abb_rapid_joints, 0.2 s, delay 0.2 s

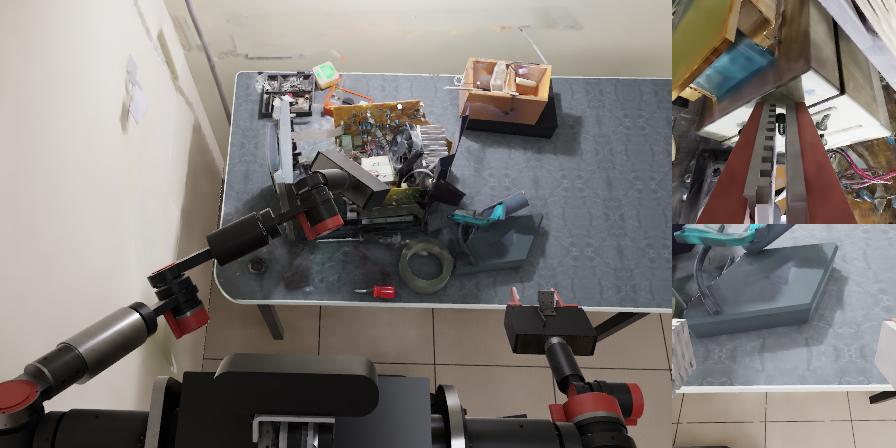R joints 66 -70 -70 -135 27 64 1, 308 -415 201, 76 -2 -65, -1 -100 2, 70. L joints -134 -116 151 -54 -12 62 151, 559 -97 211, 46 -41 -79, 63 78 -4, 3. Camera -39 -47 1383, 38 2 -92, 2 -100 -1
T_ROB_R: MoveAbsJ [65.8,-69.6,-69.7,-134.8,26.5,64.4,1.2], vmax, fine, tool0;
T_ROB_R: g_MoveTo 70.0;
T_ROB_L: MoveAbsJ [-134.1,-115.6,150.9,-54.0,-12.0,61.5,150.9], vmax, fine, tool0;
T_ROB_L: g_MoveTo 3.3;

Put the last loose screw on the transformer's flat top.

T_ROB_L: MoveAbsJ [-134.0,-115.9,150.8,-53.2,-11.7,61.0,150.8], vmax, fine, tool0;
T_ROB_L: g_MoveTo 0.0;
